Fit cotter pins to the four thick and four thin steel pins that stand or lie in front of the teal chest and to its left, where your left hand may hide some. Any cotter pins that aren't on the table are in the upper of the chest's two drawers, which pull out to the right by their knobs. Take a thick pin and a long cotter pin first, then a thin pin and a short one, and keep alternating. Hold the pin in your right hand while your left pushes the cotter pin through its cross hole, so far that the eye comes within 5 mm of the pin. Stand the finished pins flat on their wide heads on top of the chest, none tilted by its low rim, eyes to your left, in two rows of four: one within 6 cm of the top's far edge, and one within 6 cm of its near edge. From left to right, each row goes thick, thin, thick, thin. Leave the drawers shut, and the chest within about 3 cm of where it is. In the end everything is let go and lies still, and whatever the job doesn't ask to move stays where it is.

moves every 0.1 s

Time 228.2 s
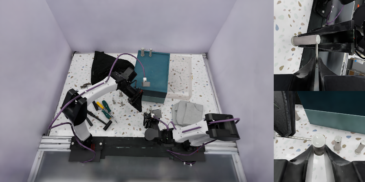C560 R514715338475513596596515523020 L507702336572553456520423440003

L498502500
L498501500
L498501500
hold
hold
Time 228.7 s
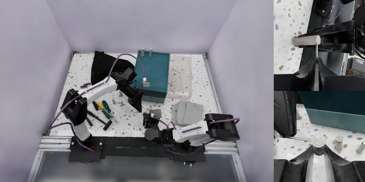C560 R514715338474513596596516524020 L507702336572553456521423440003

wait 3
L503501500
L507502501
L507502501
L510502502
L512503503
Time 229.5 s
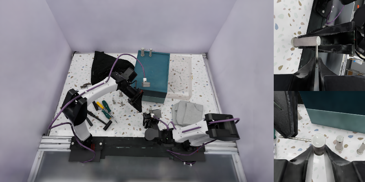C560 R513715338474513596596516524020 L507703336572554456522423441003

L514503503
L515503503
L516502503
L516502503
L513502503
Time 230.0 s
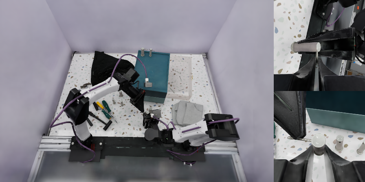C560 R513715338474513596596516524020 L510704336572554456522422441003

L510501503
L508500503
L507500502
L507500502
L507500502
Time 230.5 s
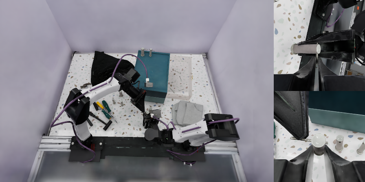C560 R513715338473513596596516524020 L511704336572554456522422441003

L506500502
L504500502
L502499502
L501499502
L501499502
L501499502
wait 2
L500499501501501499517
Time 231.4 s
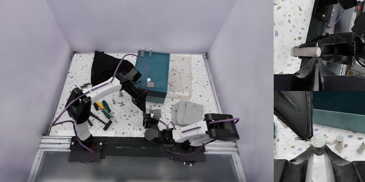C560 R513715338474513596596516524020 L513704337572554456522423440004

L500499501501501499517
L500500501501501499515
hold
hold
hold
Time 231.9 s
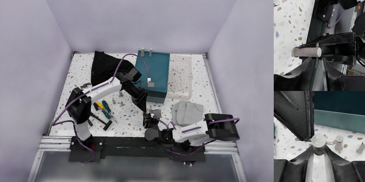C560 R514715338474513596596516524020 L513704337572554456521423440019

hold
L493499498
L489499497
L486499495
L484499493
